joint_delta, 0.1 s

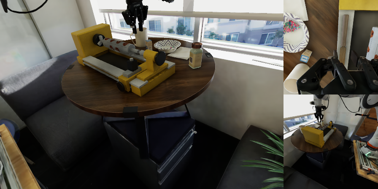R joints -4 41 2 -56 -1 100 -91, 755 -36 164, 0 0 -100, -100 4 0, 39. Camera 218 -588 370, 54 59 -60, 67 -73 -11

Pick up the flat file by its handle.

R502519498485498504506501
